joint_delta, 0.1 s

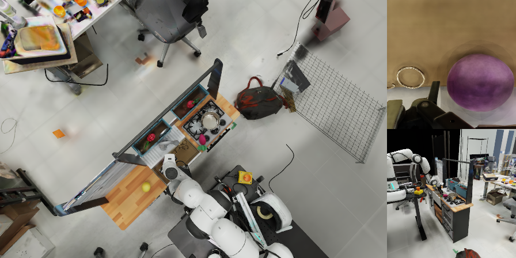R joints 5 75 -2 -89 -11 180 12, 665 63 -56, 27 1 -96, -7 100 -1, 86. Camera 509 -46 1499, 14 -12 -98, -66 -75 0

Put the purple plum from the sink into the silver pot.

R495527505537503491500501
